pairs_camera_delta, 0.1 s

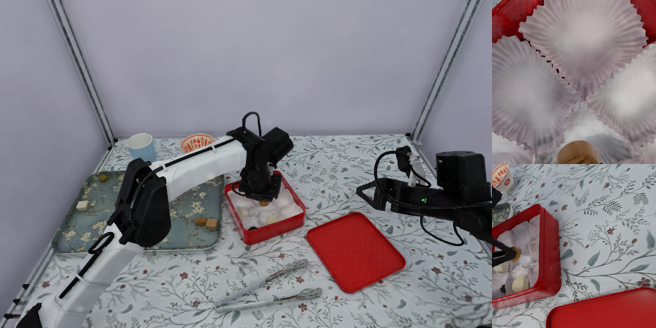R 300 69 680, -50 -5 87, 85 17 50, 92. L 50 95 818, 16 53 83, 95 15 -28, 28. Camera 667, -3 -75 -66

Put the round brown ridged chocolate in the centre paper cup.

R: position x=+0 y=+0 z=+0 rotation rx=+0.1 ry=+0.0 rz=-0.1 | L: position x=-3 y=+20 z=+14 rotation rx=-1.5 ry=-1.5 rz=+1.8 grip=-1
